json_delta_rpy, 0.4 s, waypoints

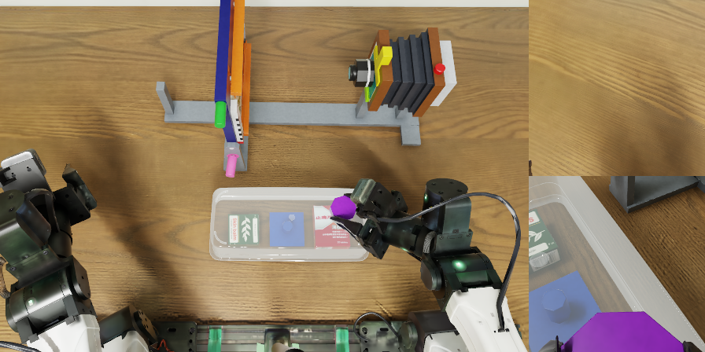R 221 -115 138, 46 73 -51, 85 -52 3, 43. L 244 370 226, 79 37 -50, 42 -91 -1, 70. Camera 22 31 890, 33 -1 -94, 0 -100 1

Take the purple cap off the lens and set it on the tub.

{"right": {"position": {"x": -6.0, "y": 0.5, "z": -15.9}, "rotation": {"roll": 1.3, "pitch": 0.5, "yaw": 0.6}, "grip": 0.34}, "left": {"position": {"x": 0.0, "y": 0.0, "z": -0.2}, "rotation": {"roll": 0.0, "pitch": 0.1, "yaw": 0.1}, "grip": 0.74}}
